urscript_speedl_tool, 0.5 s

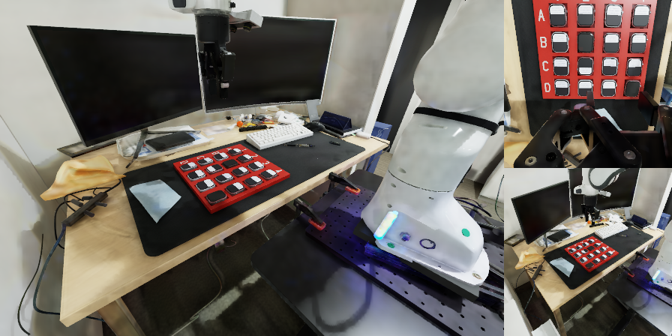R -90 99 554, 0 100 0, 60 0 -80, 56. Camera 368, 0 52 86, 100 -1 0

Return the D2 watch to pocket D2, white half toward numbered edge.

halt
